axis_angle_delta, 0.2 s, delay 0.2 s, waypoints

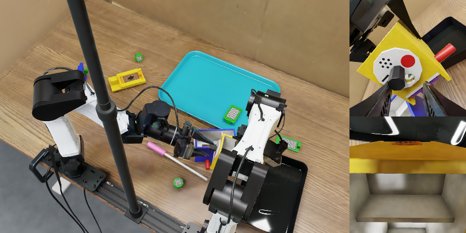R 239 -201 163, -9 16 -98, -96 -26 4, 70. L 215 -108 169, 25 -94 -23, -75 -4 -66, 35. Camera -259 -285 1067, 48 29 -83, 51 -86 -1

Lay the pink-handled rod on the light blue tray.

right position: 0.0 0.0 0.0; rotation: -0.96 0.30 -0.01 0.8; gripper: 2.9
left position: -0.8 3.0 1.5; rotation: -0.79 -0.61 -0.06 2.2; gripper: 3.6
